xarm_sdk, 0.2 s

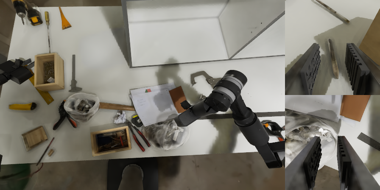R 464 -260 193, 0 0 -100, 51 -86 1, 17. L 792 546 33, 76 -40 -51, -47 -88 0, 28. Camera 381 -52 870, 25 -3 -97, -1 -100 3
right.set_servo_cartesian([463.8, -260.5, 193.4, 179.7, 0.0, 30.7])
right.set_gripper_position(183)
left.set_servo_cartesian([791.9, 546.4, 33.2, -179.5, -59.7, -28.4])
left.set_gripper_position(294)

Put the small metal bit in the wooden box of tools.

right.set_servo_cartesian([463.6, -260.6, 193.1, 179.7, 0.1, 30.7])
right.set_gripper_position(168)
left.set_servo_cartesian([793.9, 545.4, 31.9, -179.4, -59.7, -28.9])
left.set_gripper_position(283)
